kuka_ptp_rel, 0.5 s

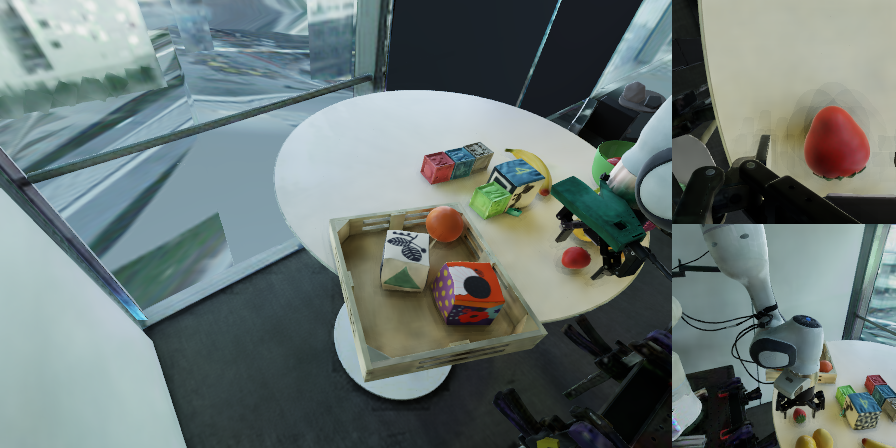R joints -21 12 -1 -155 -1 166 87, 376 -156 21, 0 0 -100, 95 -33 0, 87. Camera 323 445 518, 57 -39 -72, -56 -83 0

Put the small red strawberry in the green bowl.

PTP_REL {A1 0.21, A2 -0.02, A3 -0.12, A4 0.03, A5 0.24, A6 -0.16, A7 0.19}
GRIP(44.7)
